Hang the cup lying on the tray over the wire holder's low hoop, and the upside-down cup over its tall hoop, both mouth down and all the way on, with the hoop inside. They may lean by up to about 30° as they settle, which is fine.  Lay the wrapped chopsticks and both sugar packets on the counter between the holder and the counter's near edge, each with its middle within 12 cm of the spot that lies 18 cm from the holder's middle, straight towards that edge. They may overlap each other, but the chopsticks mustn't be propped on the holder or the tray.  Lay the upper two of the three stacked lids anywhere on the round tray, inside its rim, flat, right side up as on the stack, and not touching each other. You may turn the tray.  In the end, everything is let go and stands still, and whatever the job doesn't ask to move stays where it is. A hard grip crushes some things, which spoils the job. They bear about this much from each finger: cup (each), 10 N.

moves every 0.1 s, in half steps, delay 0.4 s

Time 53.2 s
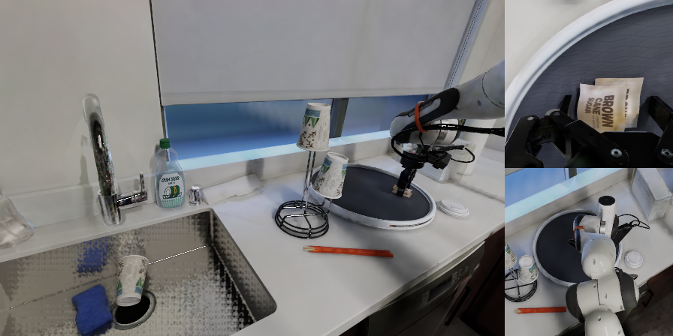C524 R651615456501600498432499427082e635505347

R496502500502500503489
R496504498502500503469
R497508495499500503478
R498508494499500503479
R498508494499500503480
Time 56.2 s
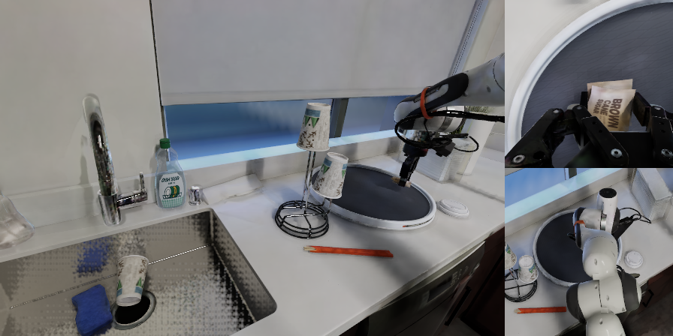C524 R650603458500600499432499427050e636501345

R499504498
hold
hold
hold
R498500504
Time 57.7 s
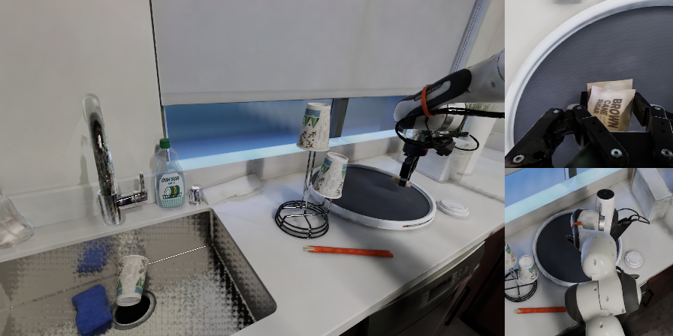C524 R645603452501600499434500425050e634494339

R389498327502464503490
R393500331502464503490
R396502334504466502490
R397504340504466502490
R393506341504468502490
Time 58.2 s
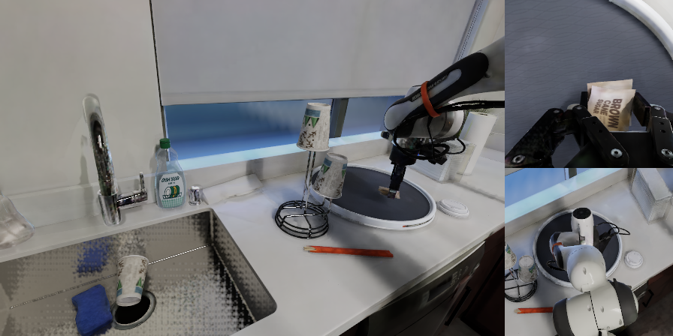C524 R620602426501600498450499413050e629479324

R388508341504468502490
R389510346504470502490
R390512352504470502490
R393514360504472502490
R395516367504472502490
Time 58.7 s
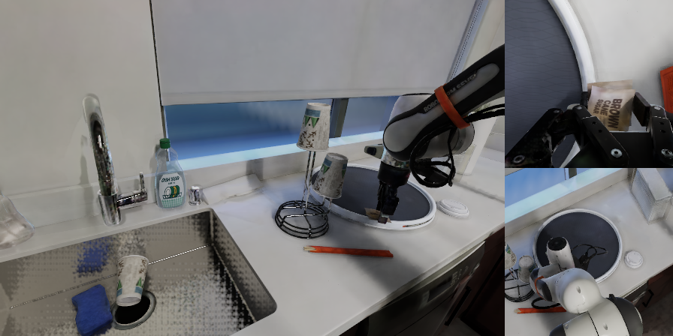C524 R597605395501600498472498404050e628469308

R408524388504476502490
R420530406504480502490
R450536447504488502490
R472540478504494502490
R489536505
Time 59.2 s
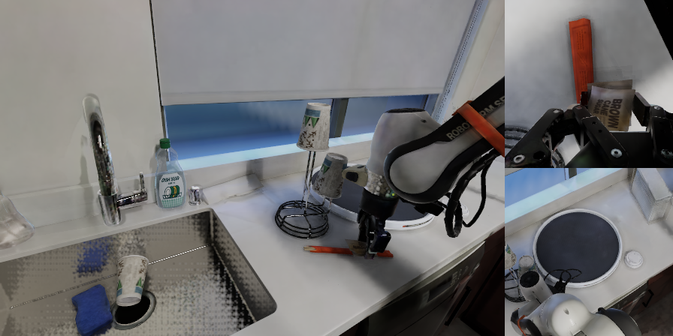C524 R574610365501600498494499400050e626466299

R496530519
R496522524
R494514525
R494508525501504502515
R494506525501504502515
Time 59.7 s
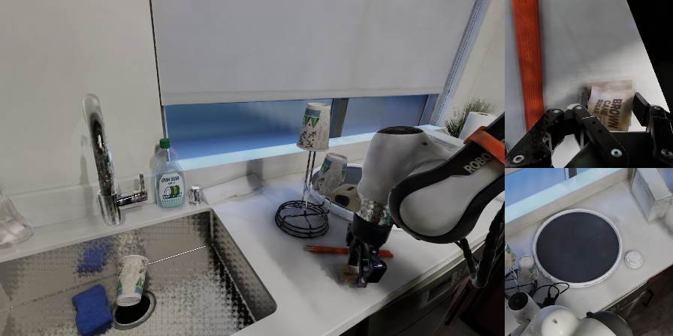C524 R568616355500600500501500400050e623466297

R494504525501504502515
R496504524500504500508
R497504521
R500504514
R499504506
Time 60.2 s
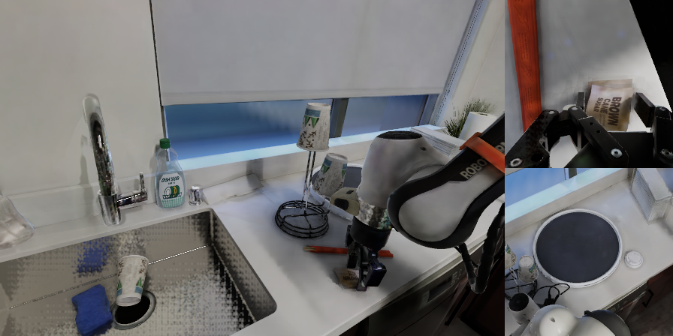C524 R568617355500600500501500400066e622467299

hold
hold
R501500494
R501500494
R501500494
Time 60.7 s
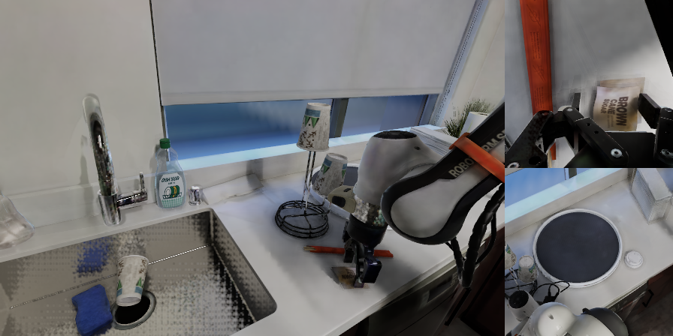C524 R567617358500600500499500400066e621467300

R501500494
R501500494
R500498496
R501498497
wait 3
R503488501500498500520
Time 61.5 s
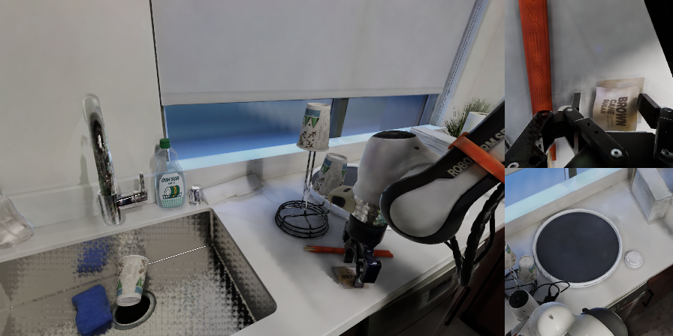C524 R568617358500600500499500400066e621468300

R506476501500498500520
R527452516501498502517
R547428534501498502508
R589416562
R623412583
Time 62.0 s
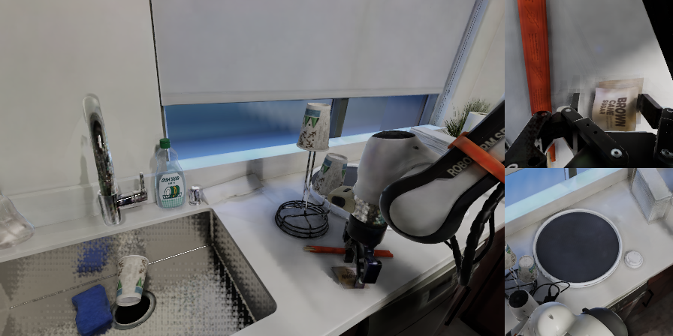C524 R568617358501600499499499400077e622467299

R647424594
R654438594
R656456593
R657466595
R652474598
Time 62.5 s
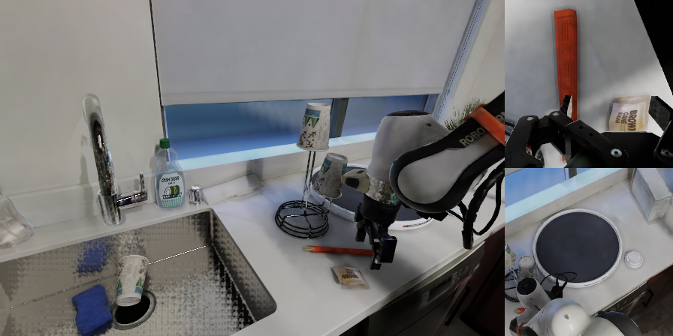C524 R585605370501600499497499400085e630464297

R648480600
R649486605
R652494610
R655504615
R660510619
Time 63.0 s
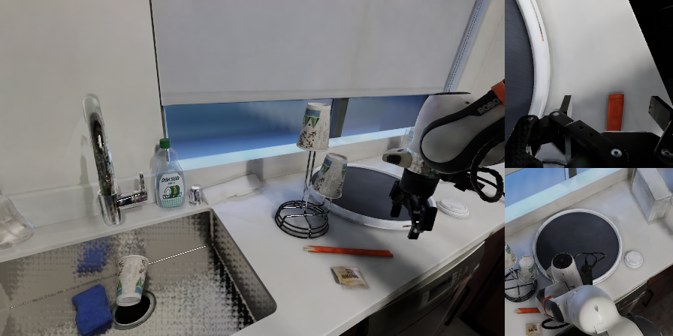C524 R612600386500600499497499400085e637463298

R656514619
R653516619
R654520621
R658522623
R657526621
